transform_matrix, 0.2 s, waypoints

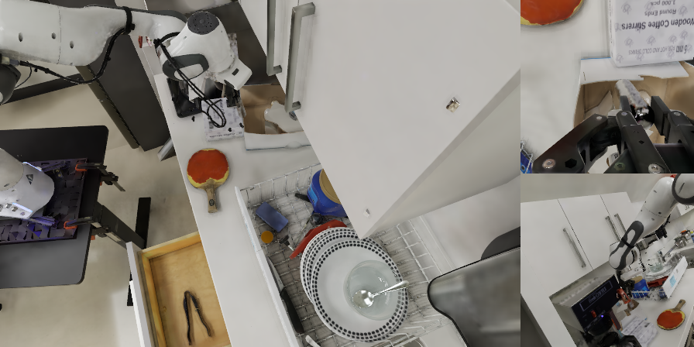R 709 188 220, 15 13 -98, -2 99 13, 27. Camera 739 -510 1071, 3 45 -89, 100 -8 -1
matrix: -0.989 -0.021 0.149 0.709 -0.002 0.992 0.128 0.188 -0.150 0.126 -0.981 0.220; gripper: 0.027

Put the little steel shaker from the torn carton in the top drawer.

matrix: -0.994 -0.032 0.106 0.635 -0.023 0.996 0.090 0.119 -0.109 0.087 -0.990 0.220; gripper: 0.000
